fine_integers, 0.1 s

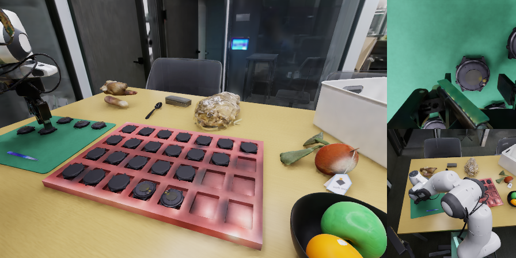R 452 410 34, 0 1 -100, 18 98 1, 59. Camera 156 -345 330, 78 41 -47, 46 -89 -2
45232,41003,3391,-2768,-31273,-121,5949

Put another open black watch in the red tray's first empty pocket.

45232,41004,3283,-2798,-31260,-41,6010
